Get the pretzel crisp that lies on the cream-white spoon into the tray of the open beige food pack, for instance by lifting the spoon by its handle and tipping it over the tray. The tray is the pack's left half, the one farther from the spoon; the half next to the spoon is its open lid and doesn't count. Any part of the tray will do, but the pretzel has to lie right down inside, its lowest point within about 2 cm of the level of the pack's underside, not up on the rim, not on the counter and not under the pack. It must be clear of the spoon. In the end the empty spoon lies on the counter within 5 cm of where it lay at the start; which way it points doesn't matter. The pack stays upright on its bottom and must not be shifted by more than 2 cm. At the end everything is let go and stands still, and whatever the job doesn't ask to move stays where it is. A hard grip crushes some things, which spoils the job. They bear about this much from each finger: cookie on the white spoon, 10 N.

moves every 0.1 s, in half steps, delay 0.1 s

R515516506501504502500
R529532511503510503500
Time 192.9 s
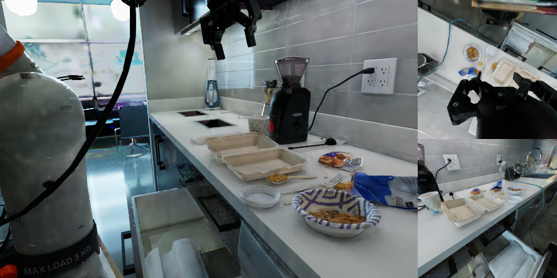C514 R514492398523597491433522571085e411433323

R556558522506518506488
R577580529507524508488
R596604536510530511477
R606620541511534513486
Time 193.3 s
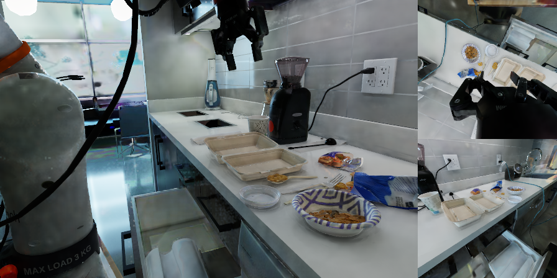C514 R520499400520598490438520576073e417431328

R610628546513536515473
R611628549513538515482
R607630551513538515476
R605630549513538515485
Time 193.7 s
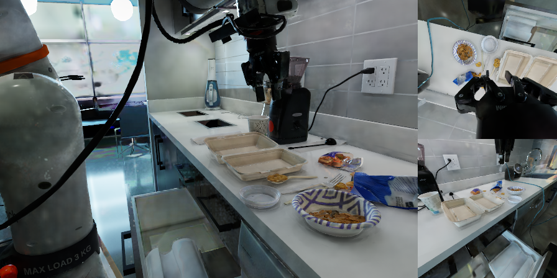C514 R535519405512599492451513586046e433428339

R598634548513538515477
R594638542513538515485
R580634537511536513493
R568628532510532511500
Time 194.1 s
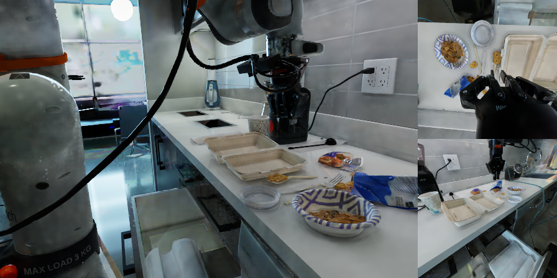C514 R547540410504600496466505594021e452430349

R551608525509524508500
R537588522506514504500
R524558515504508501500
R516534511504506499500
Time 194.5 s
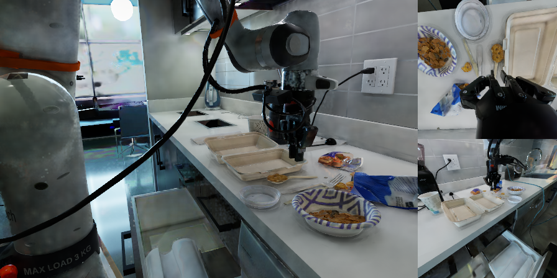C514 R553558413499600498475502597021e465436356

R511512509504506499500
R510500505504506499500
R508494506504504499500
R508494506
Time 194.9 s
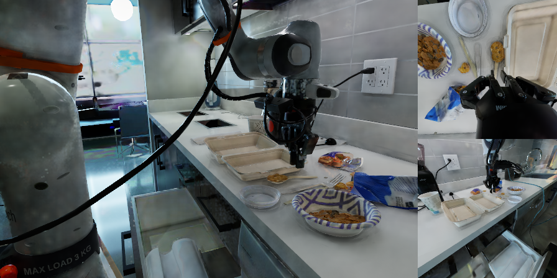C514 R554561413499600498476501597021e467437358

R508494504
R506496504
R505496503
R504498501
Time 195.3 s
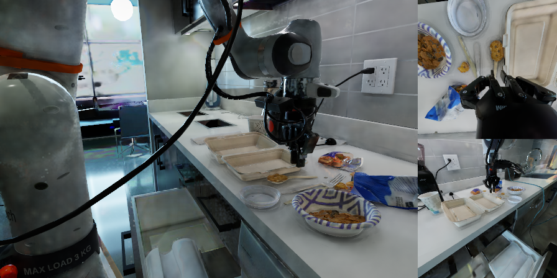C514 R555561414500600499477501597021e467437358

hold
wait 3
R507504502
R516508505
R518522504500496500500
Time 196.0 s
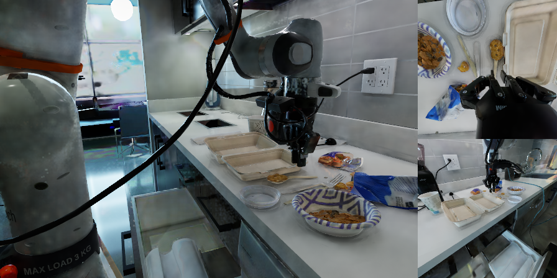C514 R556561414500600500478500597022e468437358

R516532505
R514538504
R511532501
R508526499
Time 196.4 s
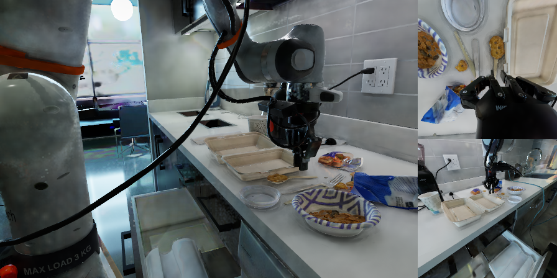C514 R557564415500600500478500597022e470439359

R506522500
R506520500
R504520499
R504516499
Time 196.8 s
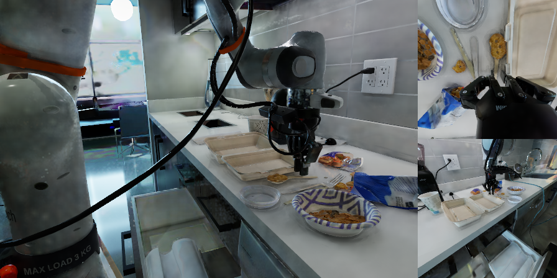C514 R558568415500600500478500598022e472440360

R504514499
R503514497
R503510497
R503508497
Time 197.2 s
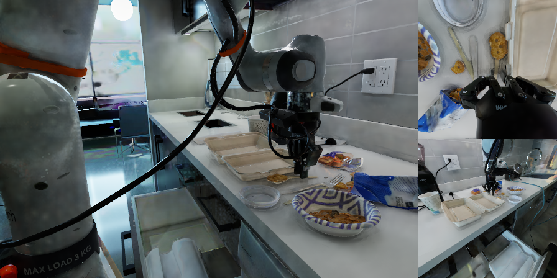C514 R558569415500600500478500598022e473441360

R503506497
R503504497
R503502497
hold
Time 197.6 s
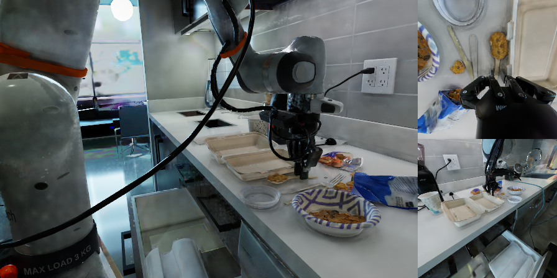C514 R558570415500600500477500597022e473441361

R502500499500498500478
R502500499500498500478
R500500500500498500481
R500500500500500500490
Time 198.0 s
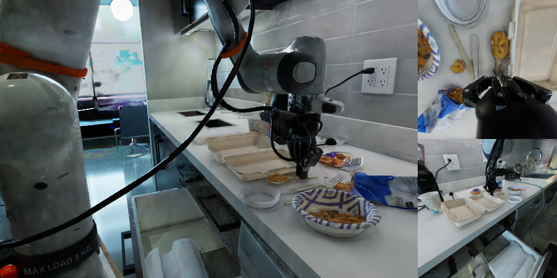C514 R558570415500600500476500597009e473441361

R498500501500500500491
R498500501500500500491
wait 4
R499498498500492500491
R501498496500484500491
R502496493500478500491
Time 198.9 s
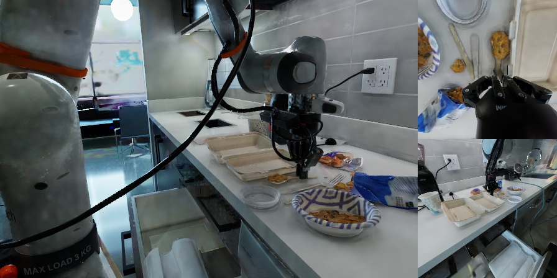C514 R558570415500600500474500596009e474441361

R501494491500474500491
R502486493500482500491
R499476496500488500491
R497456497
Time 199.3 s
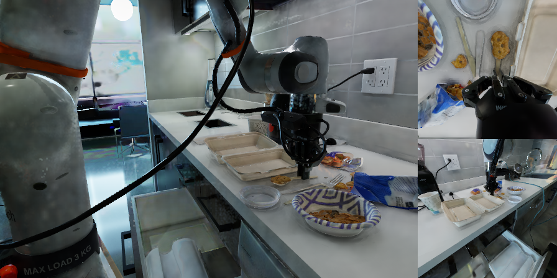C514 R559570414500600501464499593009e474441360

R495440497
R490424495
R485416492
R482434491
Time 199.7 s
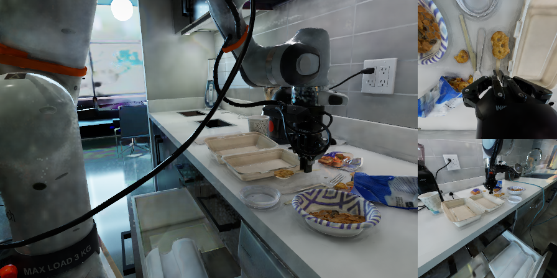C514 R561564415501600501462499593005e472440359

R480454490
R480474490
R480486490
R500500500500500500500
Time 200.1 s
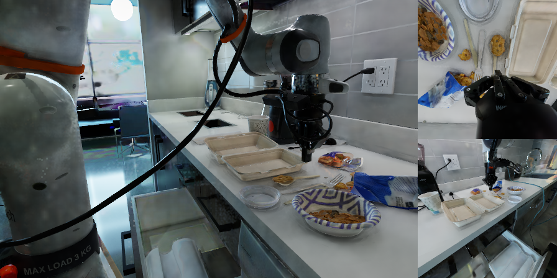C514 R561559415502600502462499593000e469438358

hold
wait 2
R492506496500502500522
R485512492499502503522
R485528492497504503519
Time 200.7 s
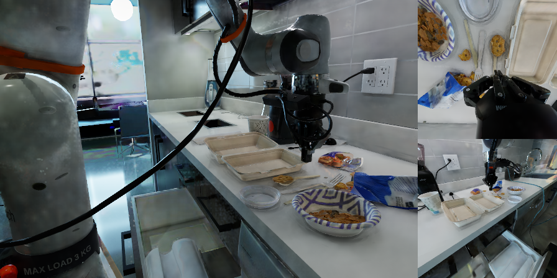C514 R561559414502600501462499593007e470438358

R485540494497504503510
R491544497
R496536499
R500532500
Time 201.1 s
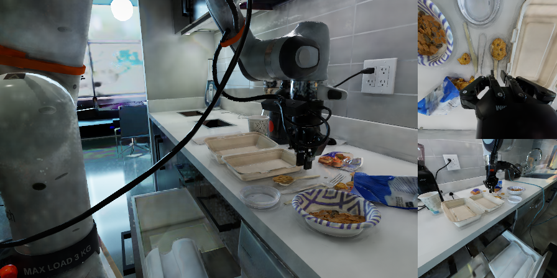C514 R559563413499600500462500593022e471439358

R501526502
R501524502
R500524500499506498500
R500522500499506498500
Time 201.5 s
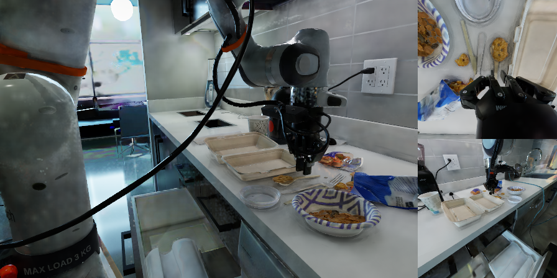C514 R559567413499600500462499593022e472440359

R500522500
R502520499
R502516499
R502512499
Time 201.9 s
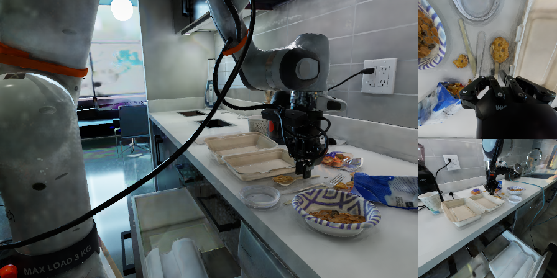C514 R559569414498600500463499593022e474441360

R502508499
R502506499
R500504500
hold
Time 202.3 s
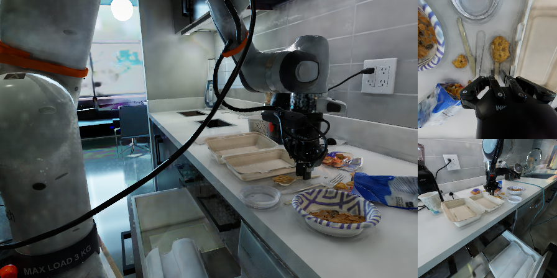C514 R559570414499600500464499593022e474441360

hold
hold
R498500501499498498478
R498500501499498498478
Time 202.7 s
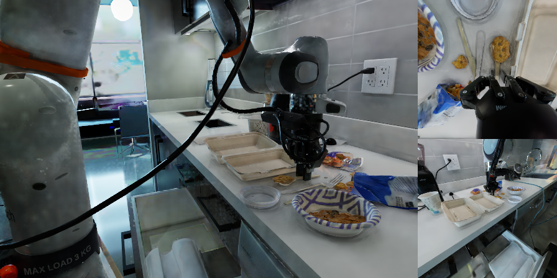C514 R559570413500600500465500594020e474441360

R498498501500500500482
R498498501500500500490
R498498501500500500491
R499498498500500500491
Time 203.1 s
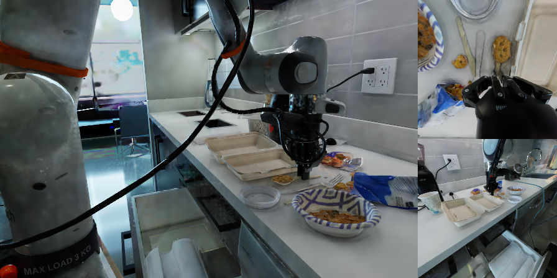C514 R559570414500600500464500593009e474441360

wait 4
R499494498500498500491
R499492496
R501484496
R499474496
R499456496
R499440496
R494428496
R492422494
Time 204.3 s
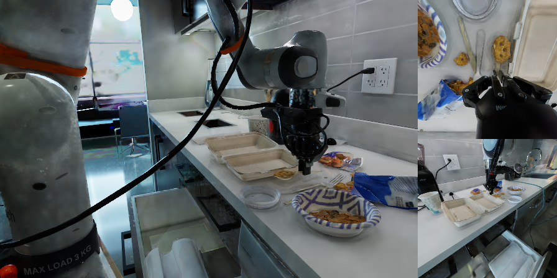C514 R560566414502600501464500593009e472440359

R492440494497496505491
R492462496497496505491
R493482498497496505491
R495492497498496507491
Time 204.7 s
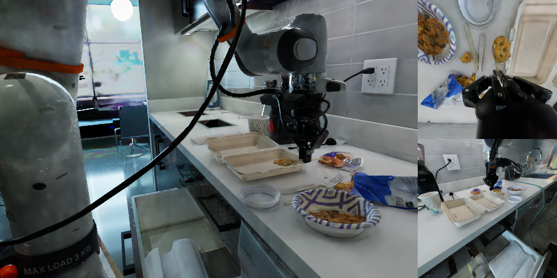C514 R560558414503600500464500593009e468437357

R495496497498496507491
R496494499499496504491
R498494501
R501496502
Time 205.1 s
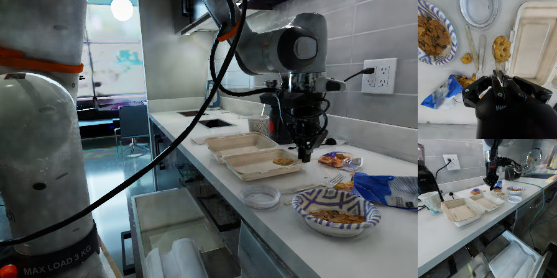C514 R559558413501600500464501593009e468437357

hold
hold
hold
hold
